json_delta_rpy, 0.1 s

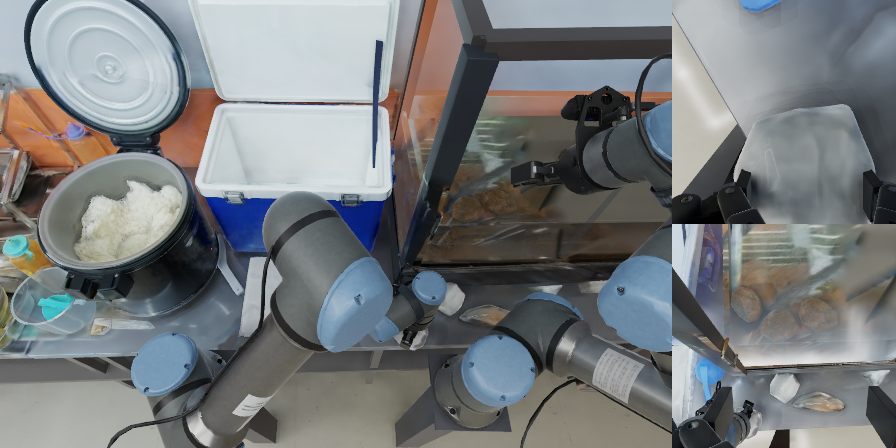R 262 -360 610, 48 2 -87, 0 -100 -3, 88. L 184 -213 33, 0 0 -100, 91 -41 0, 66. Camera -181 -18 1159, 54 2 -84, 2 -100 -1

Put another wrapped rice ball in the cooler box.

{"left": {"position": {"x": 0.5, "y": -0.2, "z": 17.0}, "grip": 0.74}}
